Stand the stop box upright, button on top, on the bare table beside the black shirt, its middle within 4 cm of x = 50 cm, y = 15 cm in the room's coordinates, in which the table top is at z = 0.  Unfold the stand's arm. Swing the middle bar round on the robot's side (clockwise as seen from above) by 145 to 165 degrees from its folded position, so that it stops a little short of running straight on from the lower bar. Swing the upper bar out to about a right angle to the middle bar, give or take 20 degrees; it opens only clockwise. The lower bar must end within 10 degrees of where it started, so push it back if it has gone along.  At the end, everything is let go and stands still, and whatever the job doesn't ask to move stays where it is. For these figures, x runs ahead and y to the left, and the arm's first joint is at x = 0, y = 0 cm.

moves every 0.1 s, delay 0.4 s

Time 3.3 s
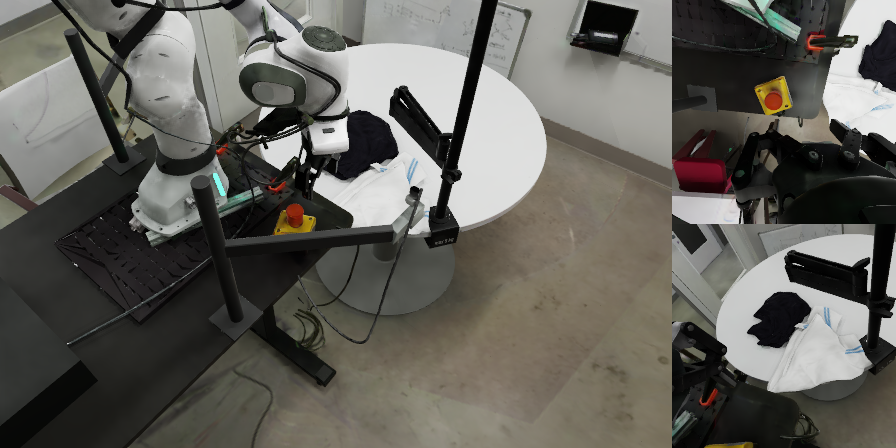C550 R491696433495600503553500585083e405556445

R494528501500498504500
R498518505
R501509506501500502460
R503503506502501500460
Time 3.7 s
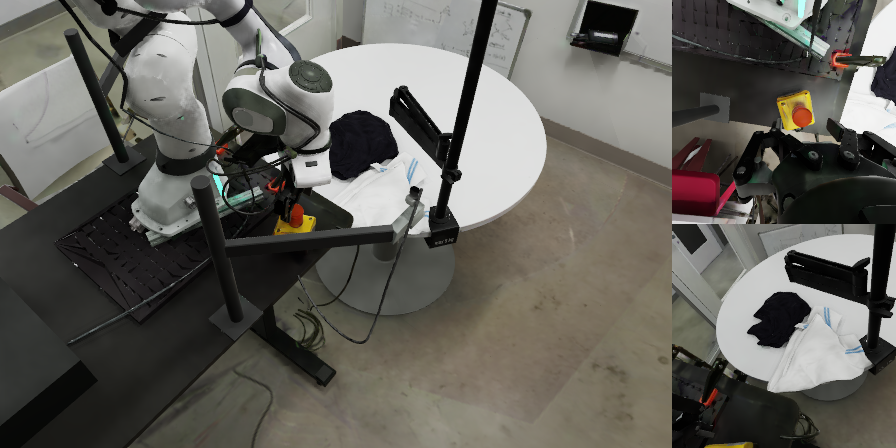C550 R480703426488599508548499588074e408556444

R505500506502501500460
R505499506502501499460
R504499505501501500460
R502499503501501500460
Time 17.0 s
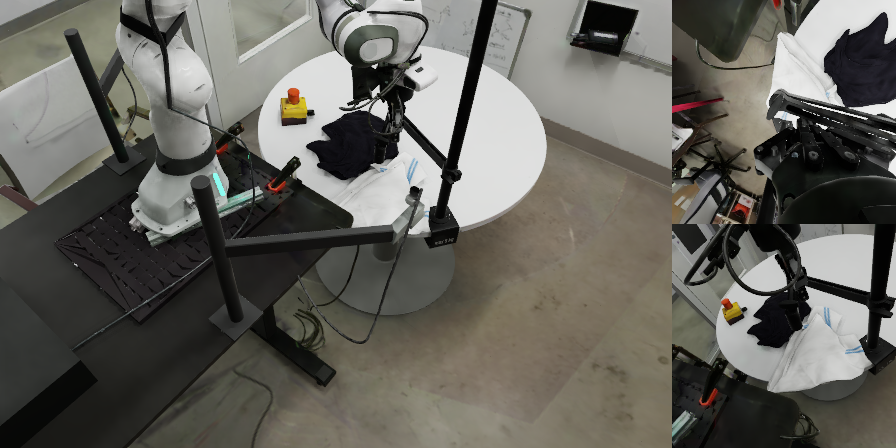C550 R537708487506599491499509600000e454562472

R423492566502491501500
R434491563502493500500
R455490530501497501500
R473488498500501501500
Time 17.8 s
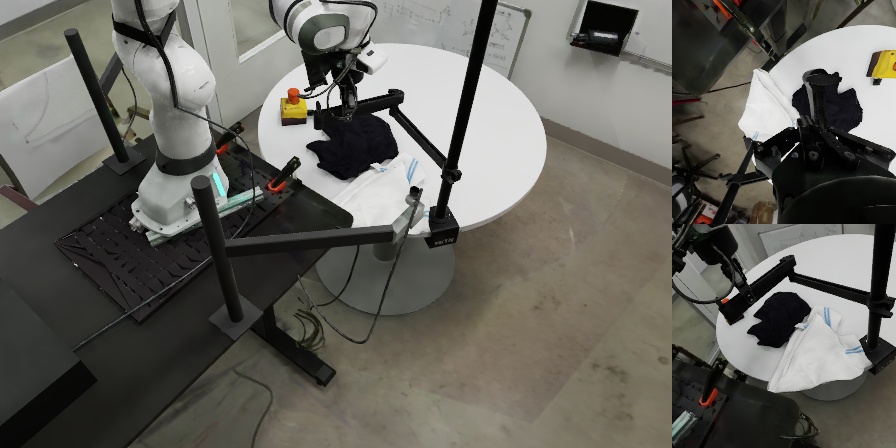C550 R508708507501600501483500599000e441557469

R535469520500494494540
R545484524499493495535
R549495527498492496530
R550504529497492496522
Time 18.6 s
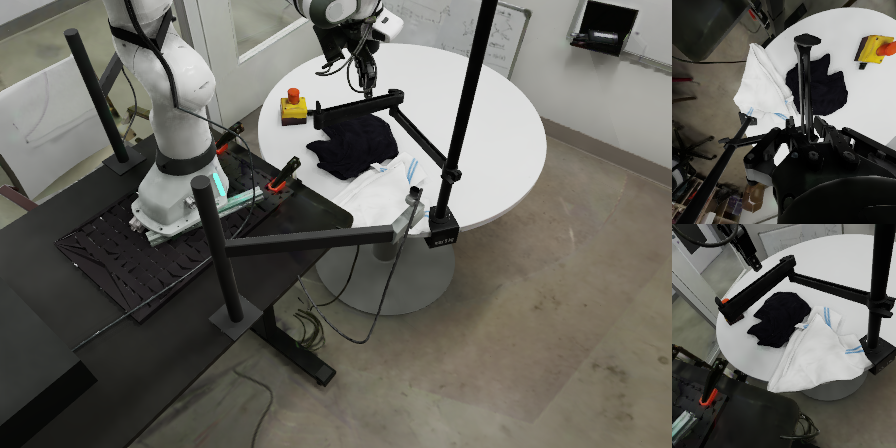C550 R521692515511599506475497597041e436555465

R505503507
R500501505
R498499504
R498499503
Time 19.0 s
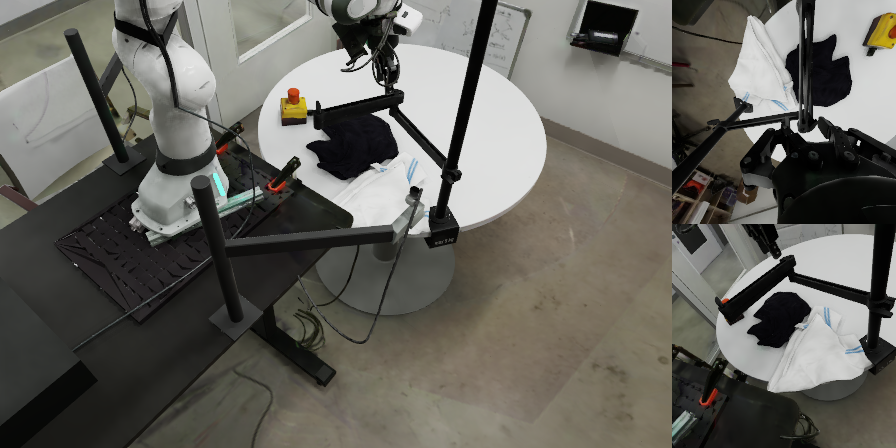C550 R532693520513599505470499595050e444558472

hold
hold
R500499498
R500499498
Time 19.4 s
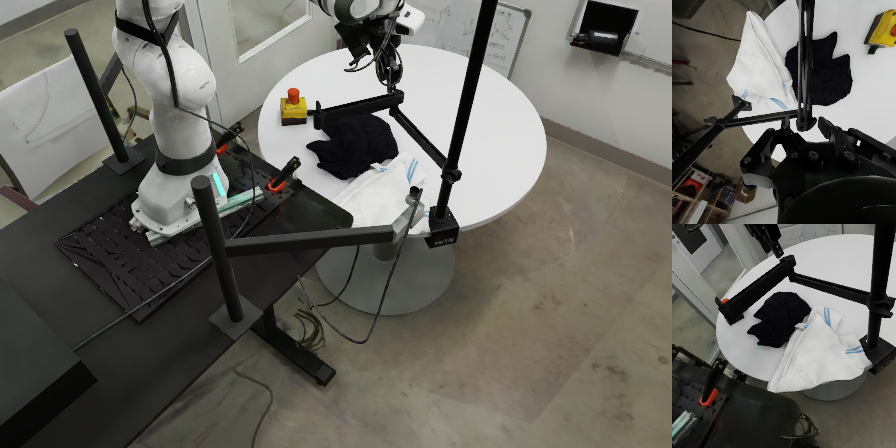C550 R533694522514599505469500595050e446559473

R500499498
hold
hold
hold
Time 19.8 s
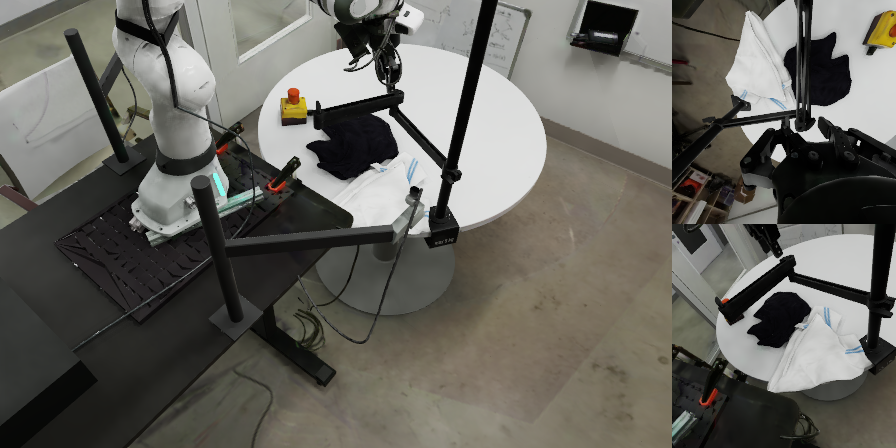C550 R533694522513599505469499595050e446559473

hold
R498513501
R498526502500499500500
R497537502
R498545501
R499535500
R500522499
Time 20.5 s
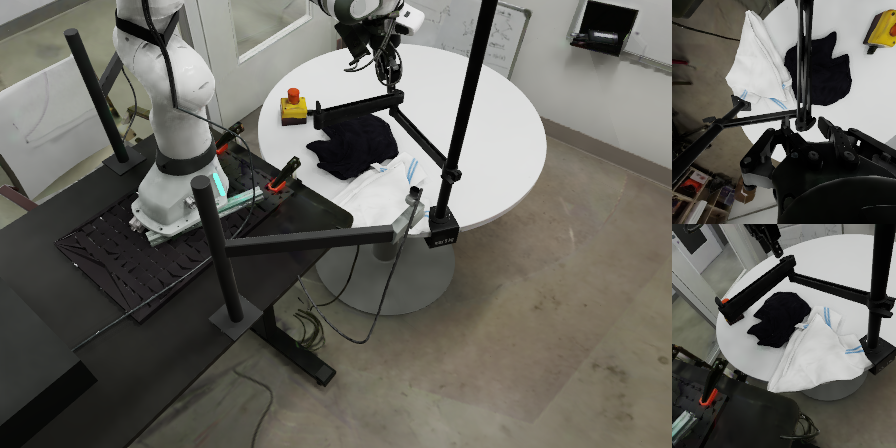C550 R533694522514599505469499595050e446559473

R501511499499499500460
R502503500500499500460
R502501501500499500460
R502502500500499500462
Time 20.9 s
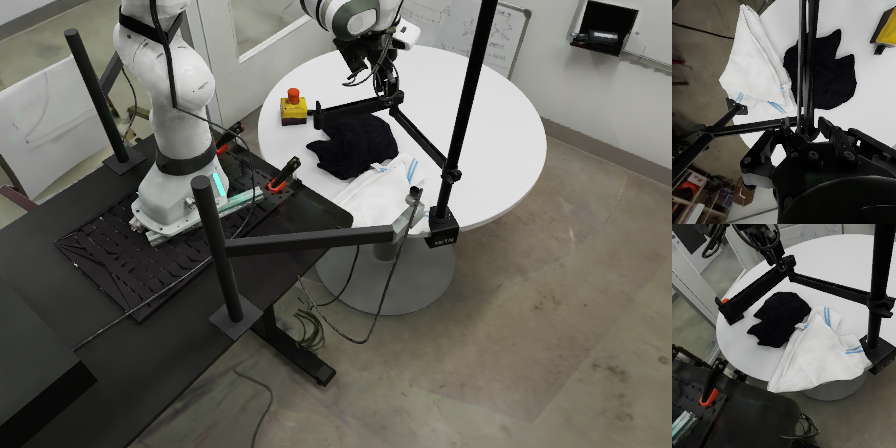C550 R532703523514599505469499595050e451562477

R501502500500500500471
R501502500500500500480
R501502500500500500481
R501502500500500500481
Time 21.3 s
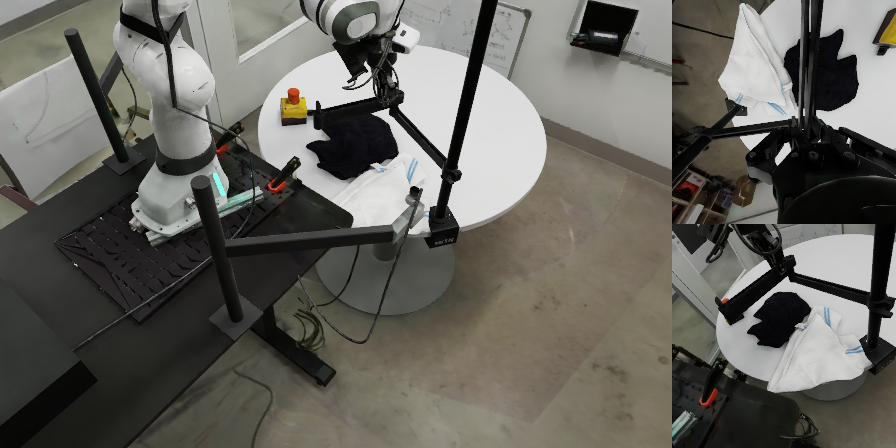C550 R532705522514599505468500595024e452562478

R501502500500500500481
R501502500
R501502500
R501502500
R501502500
R505502485499507500490
R510503469499514500490
R511503448498525501490
R512503430498536501490
R506504421498542501490
R499504420497544501490
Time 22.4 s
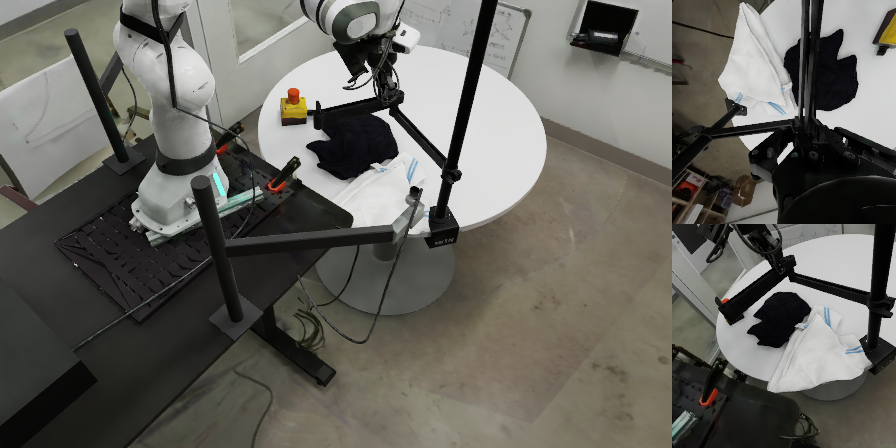C550 R532705522513599505469499595019e452562478

R486504423497545502490
R474505427496545503490
R452506444497545504490
R431507460497545506490
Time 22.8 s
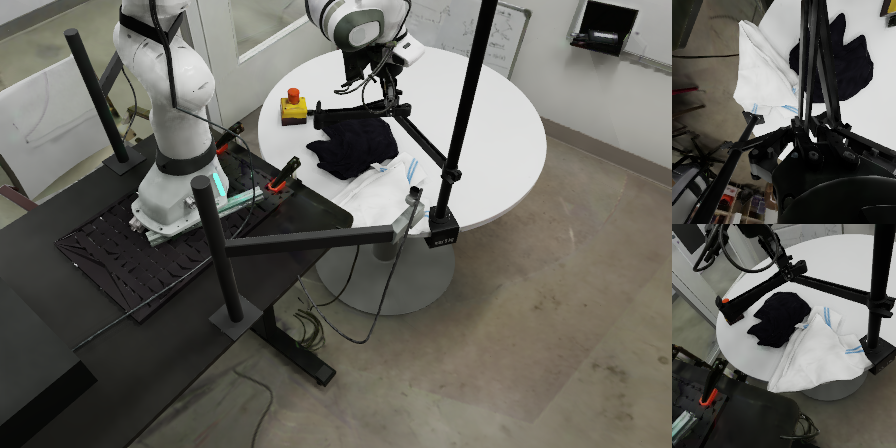C550 R535705509514599502498498600019e452562475

R416507485498545505490
R402507508499546506490
R396506527501546507490
R395505536502547508490
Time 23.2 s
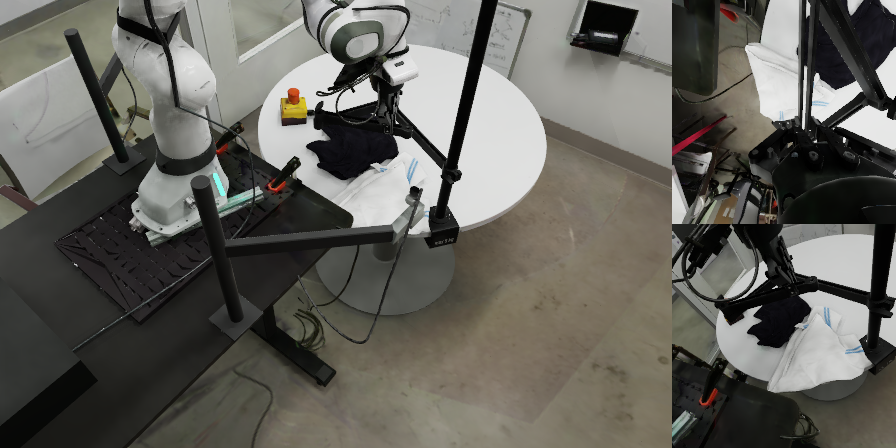C550 R533705493513599495537500593019e449560471

R400505545503547508490
R405504551503545507490
R411503558505545507490
R418502563506544506490
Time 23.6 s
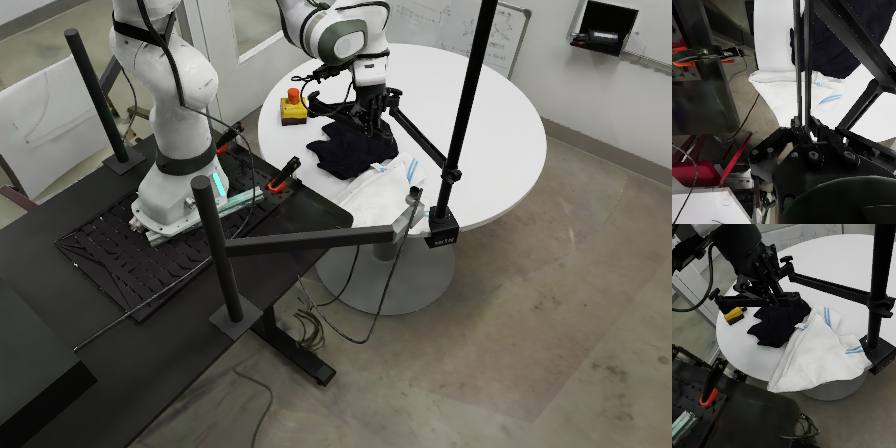C550 R521705493511599492571498571020e443557467

R427501568506543504490
R435500570506541503490
R444499570505530502490
R453498572504520501490
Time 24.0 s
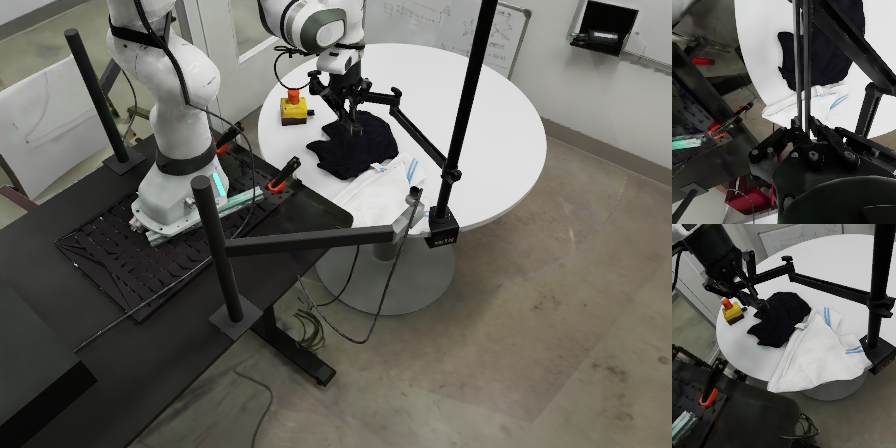C550 R506705505505600494594497535019e438556466

R452500554502510501490
R447501538501505502490
R435501526501502502539
R424502520500500503539
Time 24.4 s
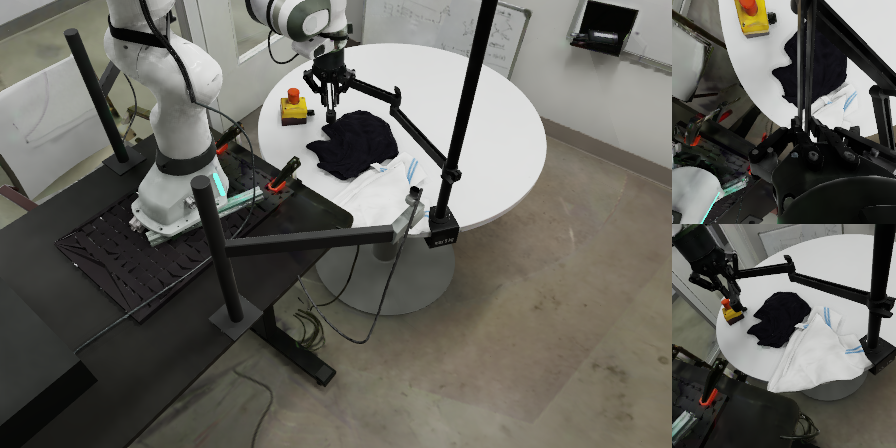C550 R496705520502600499600498498019e437556469

R414501525500499502539
R413499529501499501531
R422496530501500500522
R431494531502500499514
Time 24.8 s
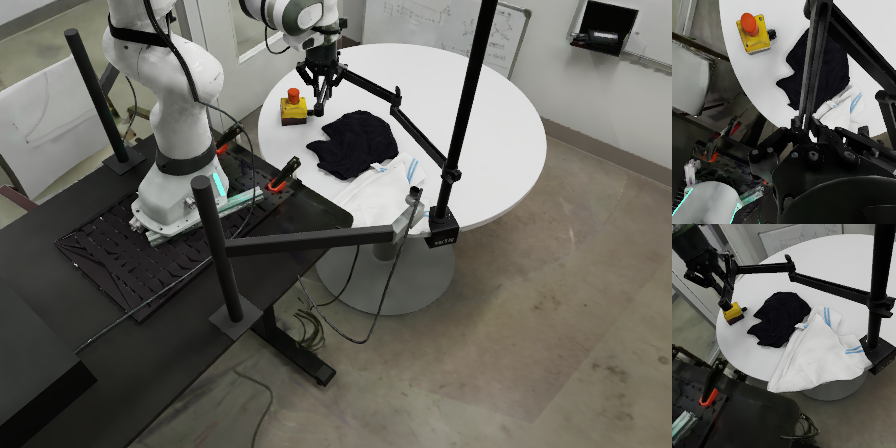C550 R490706526502600499599498490023e436556471

R449493524502500499505
R464491518
R481492504502501500500
R493492494501503500500
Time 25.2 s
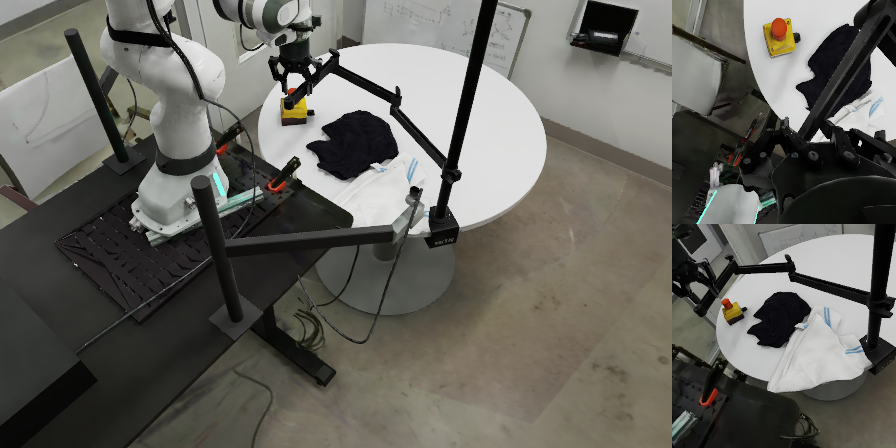C550 R473708532500600498600500491055e432555471

R493493494
R493493494
R493493494
R493493494
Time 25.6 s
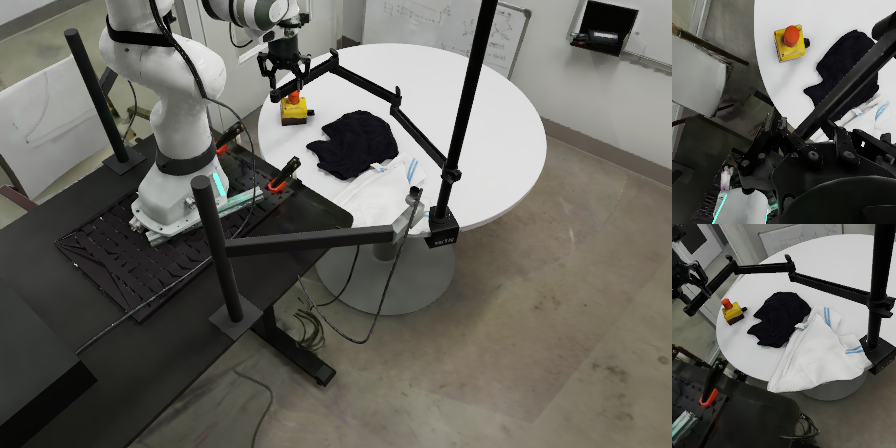C550 R468708535500600498600500490058e431555472

R493493494
R493493494
R494494495
R495496496
R497498498
hold
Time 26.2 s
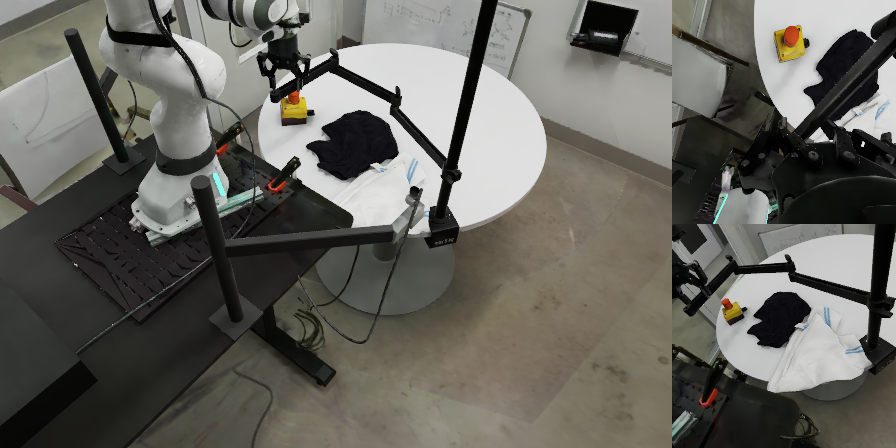C550 R468707535500600499599500490058e430555471

hold
hold
R503498497
R505495495500500500500
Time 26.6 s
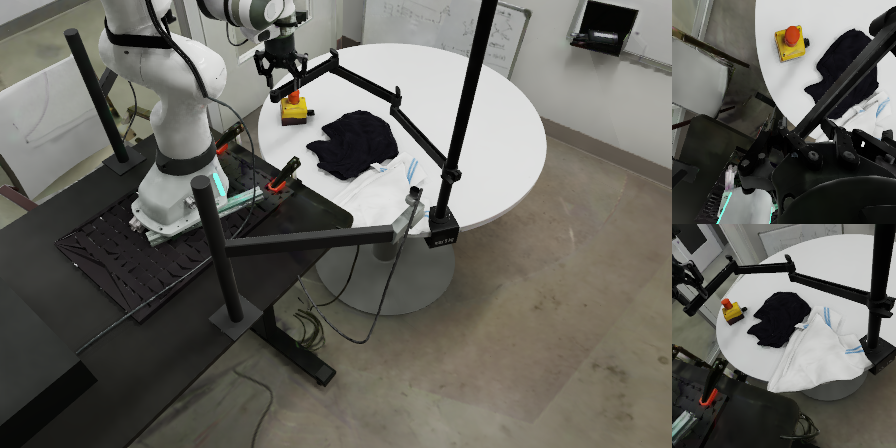C550 R466705534501600500599499488058e429555468

R508479498
R509464501
R510448504501499499515
R511437507501499499515
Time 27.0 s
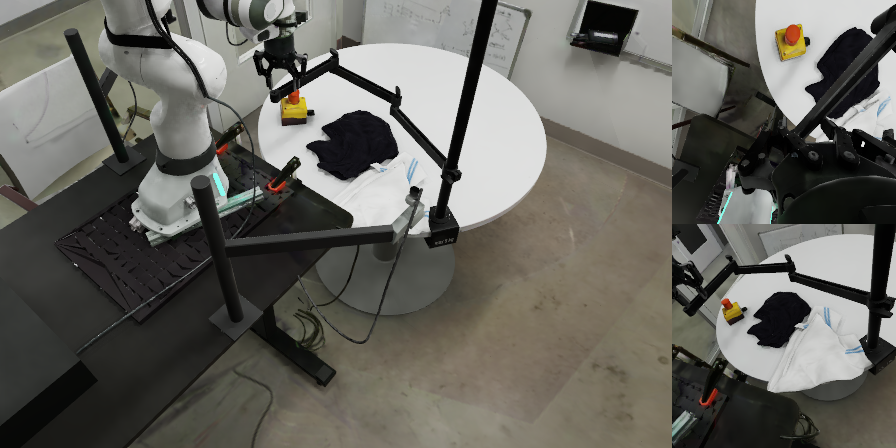C550 R466705533500600499599500488058e428554467

R511437507501499499523e463501459
R510442506501499499514e465503469
R509462504501498499508
R508480501
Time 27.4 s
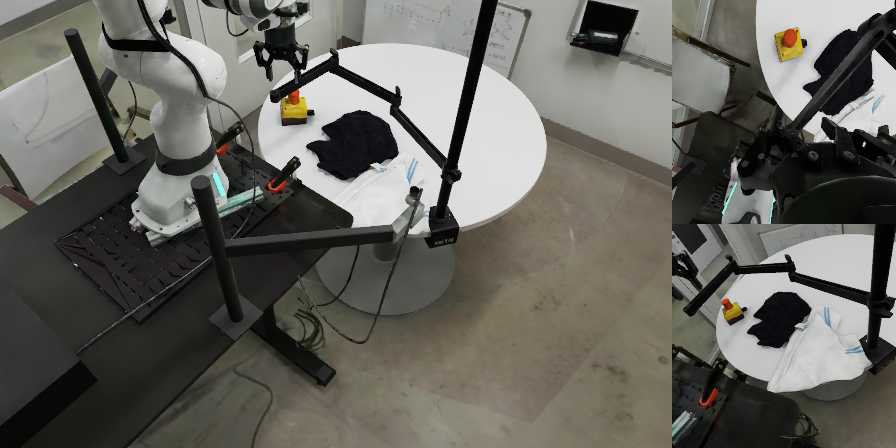C550 R467699533500600499599500487060e425554461

R507493500
R507500500
R507501500
R507501501
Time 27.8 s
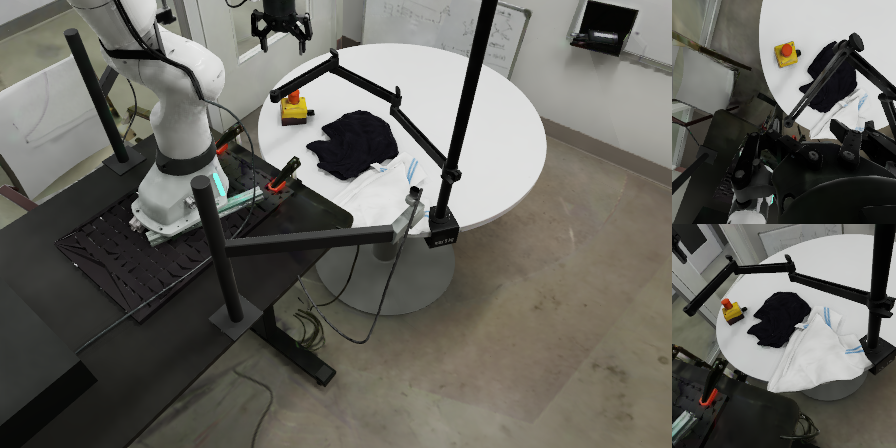C550 R468681536501600500599499486083e416554449

R506501501
R505501502
R503501503
R502501503
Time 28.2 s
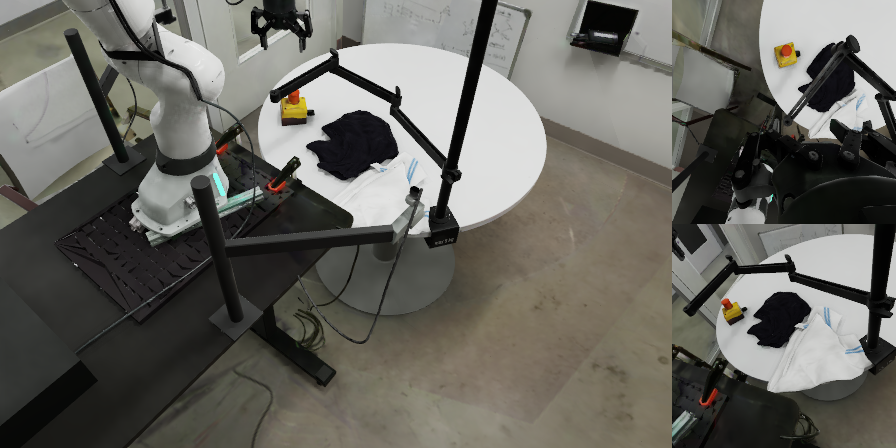C550 R469680535501600501599499487083e414555448

R501501502
hold
hold
hold
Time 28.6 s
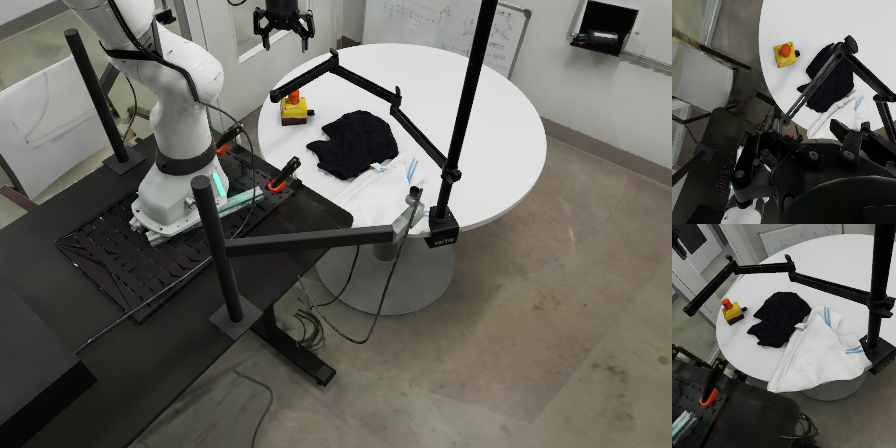C550 R470680535501600500599499488083e414554449

hold
hold
hold
hold
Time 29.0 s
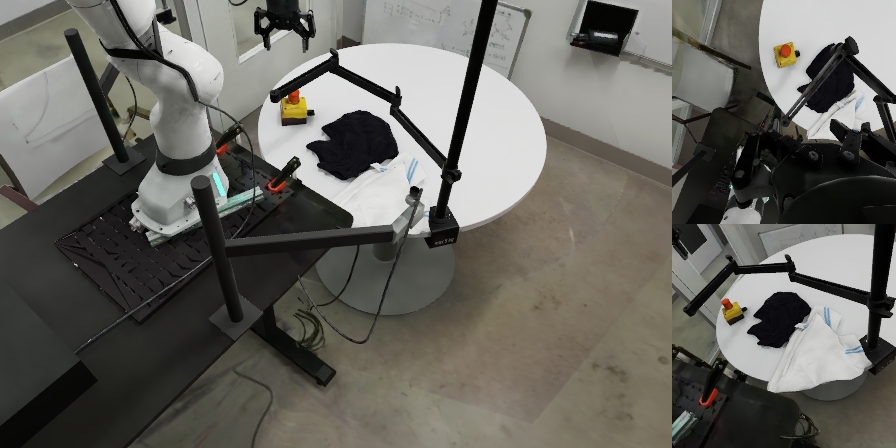C550 R470681536501600500599499488083e415554450

hold
hold
hold
hold
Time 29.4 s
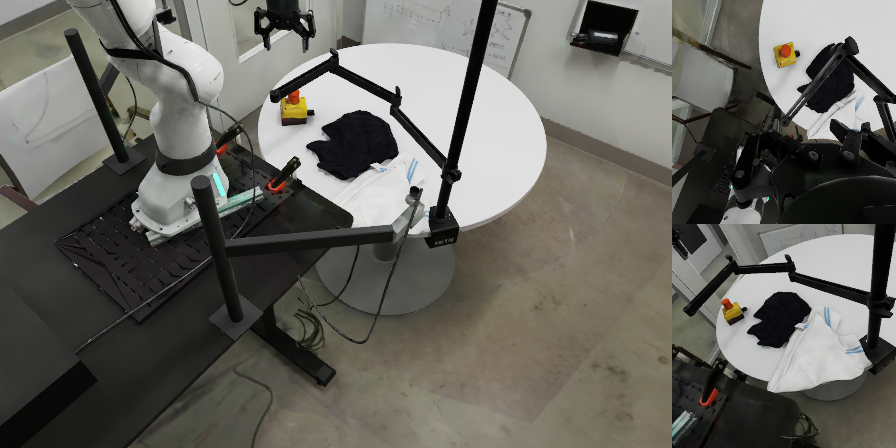C550 R470681536501600500599499488083e415554450

hold
hold
hold
hold
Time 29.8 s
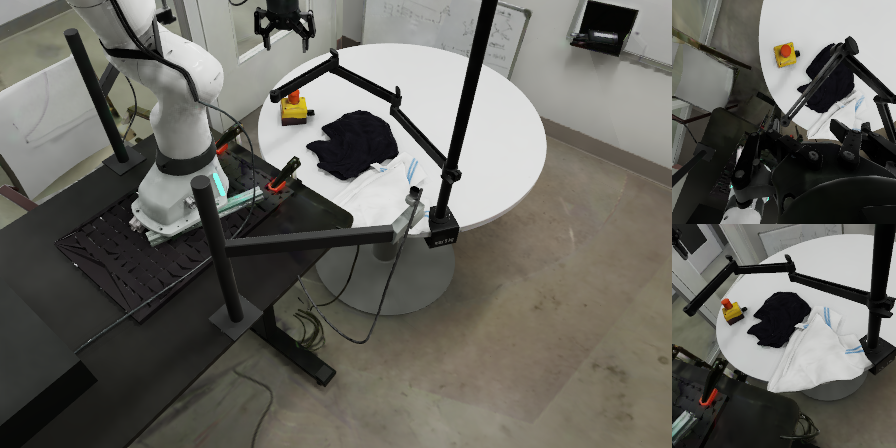C550 R470681536501600500599499488083e415554450

done
